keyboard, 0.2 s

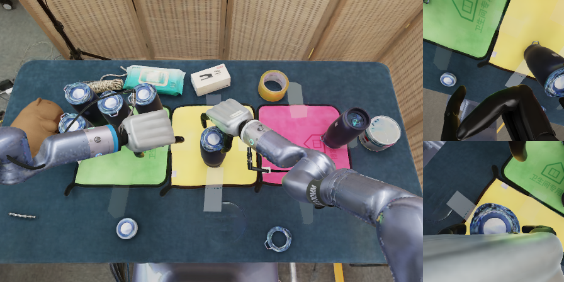R 10 680 266, -35 89 -28, -57 3 82, 77, tips -11 84 131, -20 147 143, -27 81 91, -40 84 74, -56 80 64. L -129 645 229, 8 98 -20, 93 0 37, 86, tips 21 76 136, 32 148 144, 34 79 85, 49 83 74, 61 81 59. Camera 865, 0 94 35, 100 0 0

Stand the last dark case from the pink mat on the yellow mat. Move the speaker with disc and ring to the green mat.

R> r6 z7 L> z7
